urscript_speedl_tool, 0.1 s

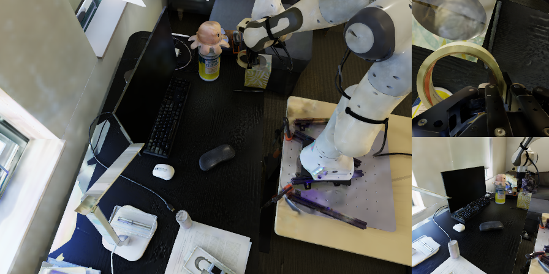R 205 918 845, -4 100 -1, 14 -1 -99, 10. Camera 1102, 1 89 46, 100 -1 0

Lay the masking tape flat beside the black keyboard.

speedl(in_tool([-0.065, 0.037, 0.000, 0.00, 0.00, 0.00]), a=5)
rq_move(255)
